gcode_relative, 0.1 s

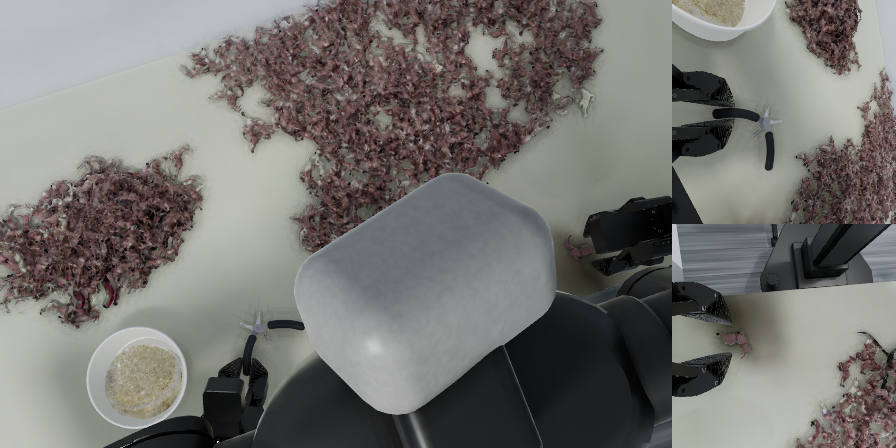R 105 -363 39, 4 26 -97, 99 -13 0, 35. L 117 195 31, 59 -24 -77, -38 -92 0, 14. Camera 85 64 1162, 17 -6 -98, -34 -94 0

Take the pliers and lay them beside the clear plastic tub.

T1 G91 G1 X0.1 Y0.3 Z0.2 A0.0 B0.0 C0.0 S36.5
T2 G91 G1 X-0.9 Y0.7 Z-3.7 A0.1 B0.0 C0.1 S0.0
